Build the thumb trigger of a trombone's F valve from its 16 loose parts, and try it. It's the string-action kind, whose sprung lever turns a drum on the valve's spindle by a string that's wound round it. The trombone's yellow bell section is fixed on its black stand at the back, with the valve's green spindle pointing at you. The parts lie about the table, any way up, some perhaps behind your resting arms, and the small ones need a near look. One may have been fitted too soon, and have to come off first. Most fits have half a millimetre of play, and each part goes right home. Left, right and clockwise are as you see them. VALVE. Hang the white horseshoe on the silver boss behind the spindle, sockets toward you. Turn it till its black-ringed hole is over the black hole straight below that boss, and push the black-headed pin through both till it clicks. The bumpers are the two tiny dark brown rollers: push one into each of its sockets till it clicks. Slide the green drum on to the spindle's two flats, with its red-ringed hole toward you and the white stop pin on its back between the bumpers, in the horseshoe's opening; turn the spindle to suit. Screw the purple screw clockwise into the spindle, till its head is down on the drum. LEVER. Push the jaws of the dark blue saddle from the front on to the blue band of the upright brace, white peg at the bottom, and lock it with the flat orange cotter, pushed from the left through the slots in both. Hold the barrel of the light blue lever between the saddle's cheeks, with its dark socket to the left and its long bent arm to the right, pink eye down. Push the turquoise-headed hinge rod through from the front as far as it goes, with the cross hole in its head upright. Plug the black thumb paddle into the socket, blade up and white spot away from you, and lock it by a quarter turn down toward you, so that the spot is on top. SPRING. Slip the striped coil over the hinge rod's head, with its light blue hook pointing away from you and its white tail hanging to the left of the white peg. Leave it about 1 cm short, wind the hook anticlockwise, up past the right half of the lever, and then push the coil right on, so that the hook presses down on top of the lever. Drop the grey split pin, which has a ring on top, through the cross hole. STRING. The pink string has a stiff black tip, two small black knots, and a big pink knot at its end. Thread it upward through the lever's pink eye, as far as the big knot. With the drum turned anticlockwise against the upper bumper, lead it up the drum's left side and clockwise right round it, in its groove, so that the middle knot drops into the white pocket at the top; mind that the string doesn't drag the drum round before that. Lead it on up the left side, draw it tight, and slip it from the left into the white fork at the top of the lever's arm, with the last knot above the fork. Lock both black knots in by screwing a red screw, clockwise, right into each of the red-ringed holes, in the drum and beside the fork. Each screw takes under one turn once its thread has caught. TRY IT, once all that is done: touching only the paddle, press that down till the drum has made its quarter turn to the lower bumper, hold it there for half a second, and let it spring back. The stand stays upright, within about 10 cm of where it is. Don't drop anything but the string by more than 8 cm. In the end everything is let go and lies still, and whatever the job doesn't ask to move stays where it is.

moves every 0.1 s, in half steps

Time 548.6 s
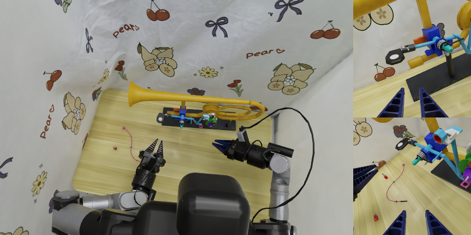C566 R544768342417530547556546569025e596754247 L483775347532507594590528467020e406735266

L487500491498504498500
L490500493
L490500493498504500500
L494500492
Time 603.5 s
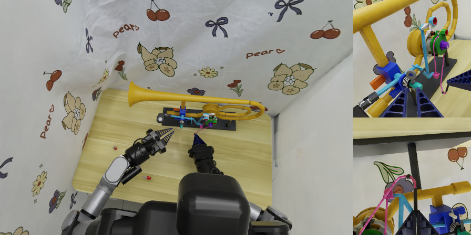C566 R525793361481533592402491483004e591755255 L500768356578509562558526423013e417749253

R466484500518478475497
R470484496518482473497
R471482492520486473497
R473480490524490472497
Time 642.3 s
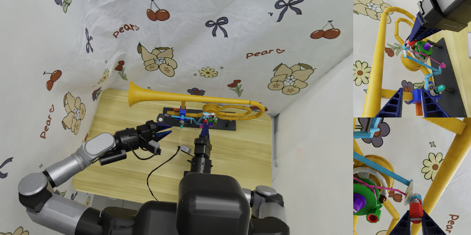C566 R536760363509497600470404499015e585750272 L498748349589531533492582444024e395703276

R500498506508496602490
R498498504508496602490
R498498500508496602490
R498498498508496600490
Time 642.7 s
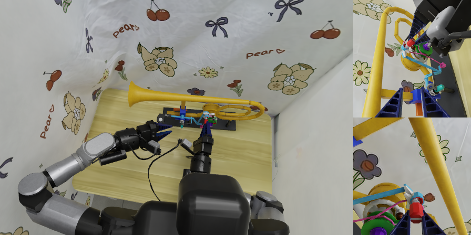C566 R536760364509497600547412493015e584753267 L498748349589531533492582444024e395703276

R498498498508496600490
R500498500508496602490
R500498500508496602490
R500498502508498602490
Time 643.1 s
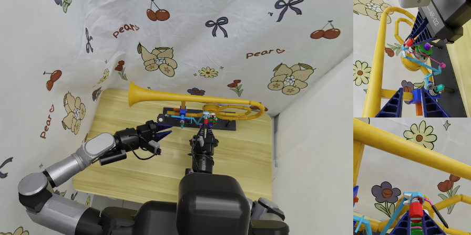C566 R536760364509496600596472491015e584755261 L498748349589531533492582444024e395703276

R500498504508498602490
R500498504508496602490
R500500500508494600490
R498500498510494600490
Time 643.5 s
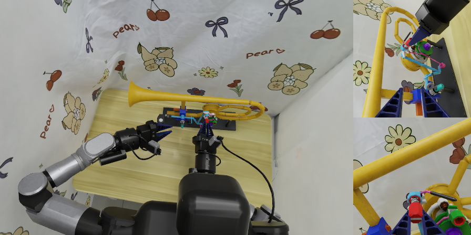C566 R537760365509496600587549494015e585757255 L498748349589531533492582444024e395703276

R498500496508496602490
R498502498508496602490
R498500498508496600490e499504484
R502504500508496598490e499502488
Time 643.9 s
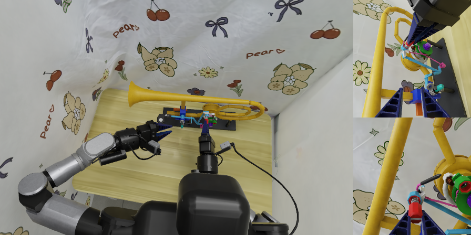C566 R536760364509497600526597501015e584758250 L498748349589531533492582444024e395703276

R500502500510496598490
R500504500508498600490
R500504500508498600490
R500502500508496600490e496500500
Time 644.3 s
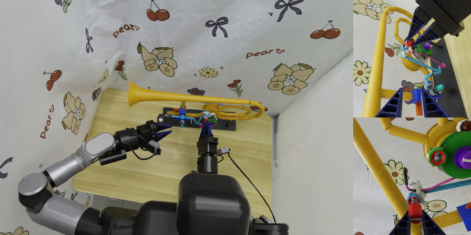C566 R536760364509497600450586508015e581759247 L498748349589531533492582444024e395703276

R500504500508496600490e498500506
R498500500505498554490
R498502500501500508490
hold
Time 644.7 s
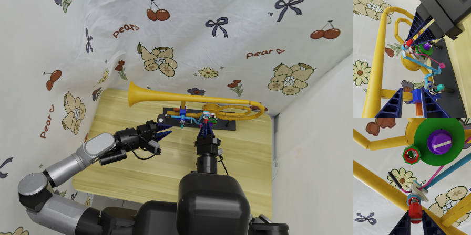C566 R537760365509496599424565509015e581759248 L498748349589531533492582444024e395703276

hold
R500500500
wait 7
R500500500497502456490
R500500500492504410490
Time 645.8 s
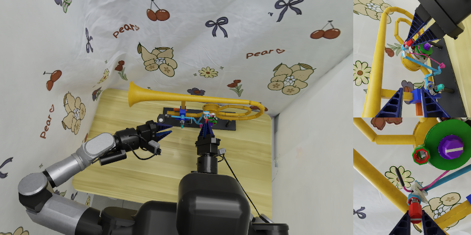C566 R537760365510496599443582509015e582759248 L498748349589531533492582444024e395703276

R500498498490504400490
R500496498490502400490e528490524
R500496498492502400490e528488530
R500494498494502402490
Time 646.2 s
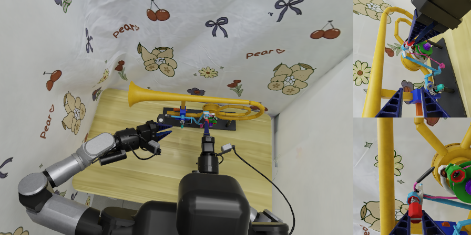C566 R537760364509497600518598502015e586757252 L498748349589531533492582444024e395703276

R500494498492504402490
R500494500492504400490
R498494500492504400490
R498494500492504402490
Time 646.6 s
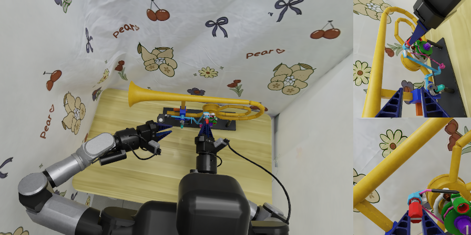C566 R537760364509497600582557494015e588755258 L498748349589531533492582444024e395703276

R498494500492504402490
R500494500494502400490
R500496500494502400490
R500496500492504400490
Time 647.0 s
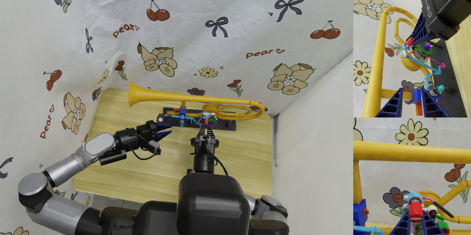C566 R536760364508497600598482491015e587753265 L498748349589531533492582444024e395703276

R500496500492504400490
R498494500494504400490
R500496500494504400490
R498496500492504400490
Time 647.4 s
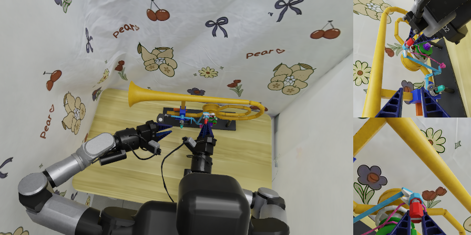C566 R536760364509497600556418493015e586750271 L498748349589531533492582444024e395703276

R498498500492504400490
R500498500494504400490
R500498498494504400490e499492514
R500498498492502400490e501492510
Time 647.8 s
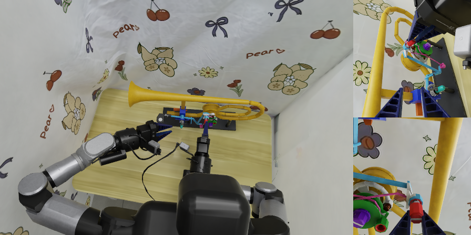C566 R536760363509497600481402499015e585748276 L498748349589531533492582444024e395703276

R500498500492504400490
R500498500492504400490
R500498500492502402490
R502498498492502400490
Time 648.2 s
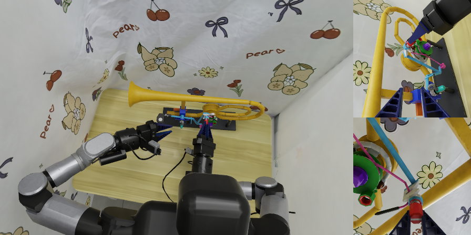C566 R536760363509497600418444506015e587745280 L498748349589531533492582444024e395703276

R500498498497502446490e506498500
R498498500501500490490e501508490
hold
hold
